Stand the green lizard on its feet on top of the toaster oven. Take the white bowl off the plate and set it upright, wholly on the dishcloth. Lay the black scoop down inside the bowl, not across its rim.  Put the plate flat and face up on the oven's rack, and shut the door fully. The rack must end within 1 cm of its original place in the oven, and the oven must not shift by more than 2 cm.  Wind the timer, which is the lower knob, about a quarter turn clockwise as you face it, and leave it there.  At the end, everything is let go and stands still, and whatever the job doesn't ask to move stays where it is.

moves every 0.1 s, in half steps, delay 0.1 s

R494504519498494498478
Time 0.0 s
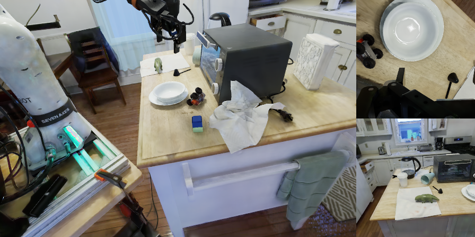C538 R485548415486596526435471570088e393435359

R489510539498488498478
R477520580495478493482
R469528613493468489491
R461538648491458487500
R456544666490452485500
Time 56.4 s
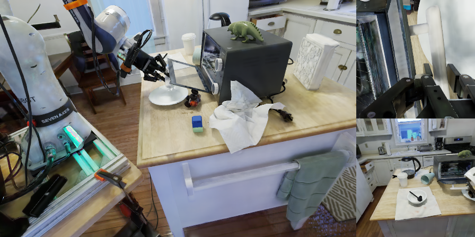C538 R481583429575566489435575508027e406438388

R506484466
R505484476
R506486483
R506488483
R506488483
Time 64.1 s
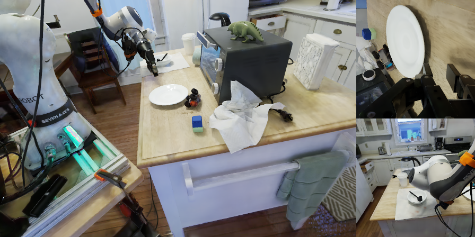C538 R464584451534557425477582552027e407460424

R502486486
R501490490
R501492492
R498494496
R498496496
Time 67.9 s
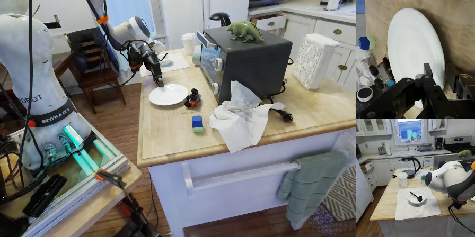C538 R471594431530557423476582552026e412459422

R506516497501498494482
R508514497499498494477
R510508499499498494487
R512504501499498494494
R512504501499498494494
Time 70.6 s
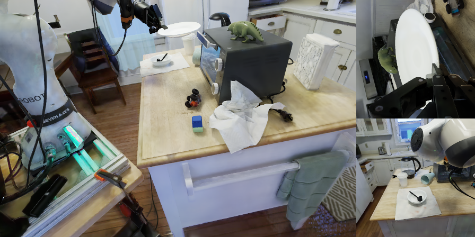C538 R485537455567544440469590531003e401443403

R628470555496458504497
R640488557496458504497
R646498561496458502497
R632510558494462501497
R616518556494468501497
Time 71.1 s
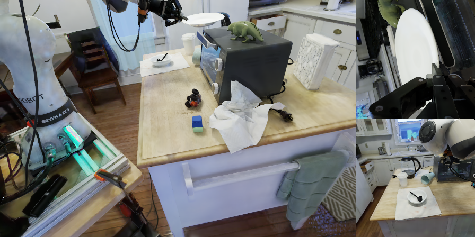C538 R508535465580545460461589523003e405443402

R583528544494478499497
R558532537494486499497
R535524526494492497497
R522514521496496498497
R516504516
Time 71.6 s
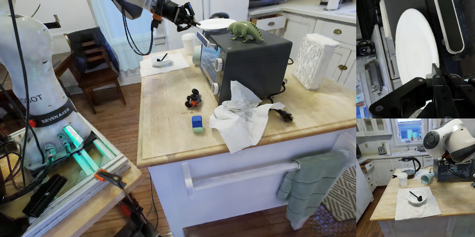C538 R520543470583546469457589516003e410447406

R515498514
R513498512
R513500510
R513500510500500496523
R513500510500500498523
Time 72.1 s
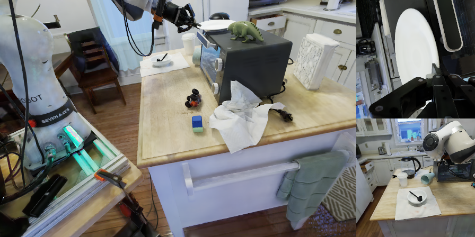C538 R521543470584545470457589515004e410448408

R513498510500500498521
R513496510500500498512
R513494510
R511494507
R507496505
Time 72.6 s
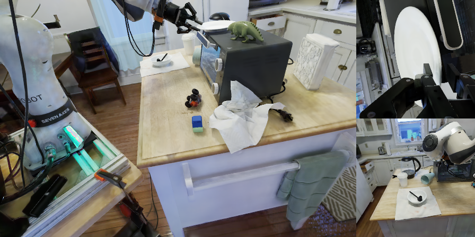C538 R521544471584545470458589515026e410448408

R504498502
hold
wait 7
R479496506
R462492512
R438488515
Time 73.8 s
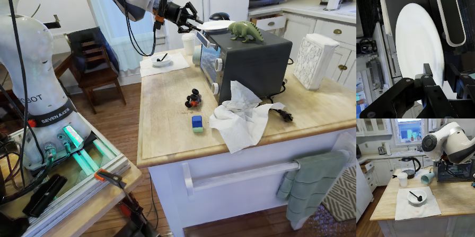C538 R522543472584545470458589515026e410449409

R418482515502500504500
R414492482508498517540
R415502448515498530540
R423520402522492549540
R428532375531488564537
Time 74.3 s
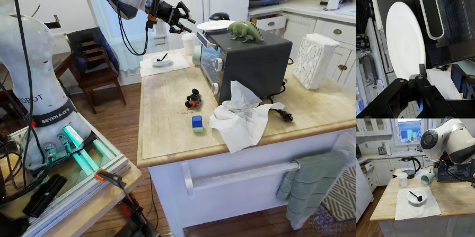C538 R512544475582551475451586517043e408446404

R431540351538484575528
R430544339541482579519
R428544339542482575510
R427544349539482567500
R436532396529488546500
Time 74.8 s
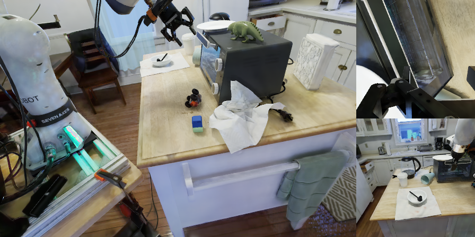C538 R506553449551586496418551526076e406437381

R441534399525488541500
R444542393525488543500
R453552364525488543500
R460556342526488539500
R467560337523490531500
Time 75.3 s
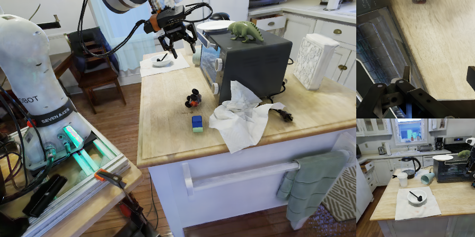C538 R501562425526596510406523526075e403435367

R470560345521490525500
R476560380518492518500
R482558411514494516500
R489550456511494511500
R496546483507496509500
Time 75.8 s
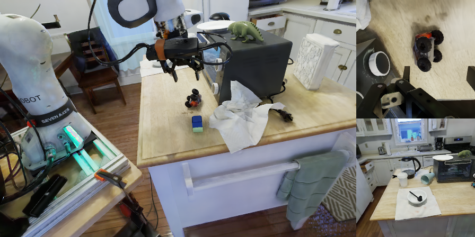C538 R500572395513597520403508524075e405436359

R502538502501496506500
R509530509
R509518509e515502574
R507510507
R503504506
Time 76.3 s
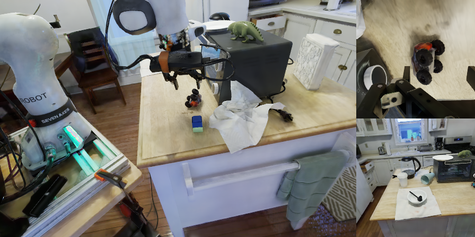C538 R501578393511597522403506523075e410436367

R499500508
R497498508
R495498509506500503500
R495498511506500503500
R495498511
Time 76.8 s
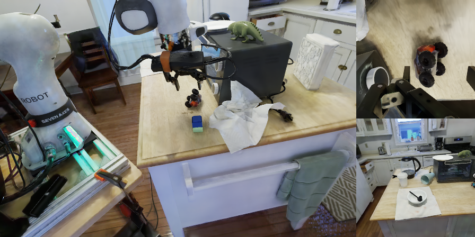C538 R501579393511597520403506523075e410437371

R497498510
R497498508
R500498504
hold
hold
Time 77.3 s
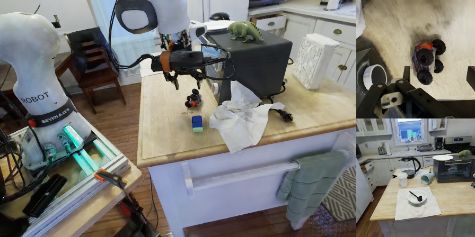C538 R501579394510597522403505523075e410437370

hold
hold
hold
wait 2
R500512500
R502516502
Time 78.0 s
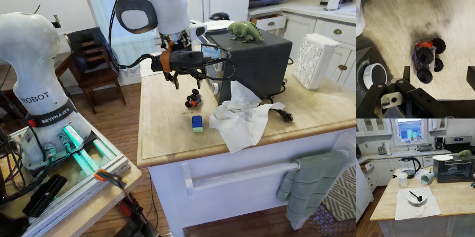C538 R501578395510597523403505523075e410437371

R508528501
R514540500490500501500
R516554498488500501500
R515562492486500502500
R516564488486500502500
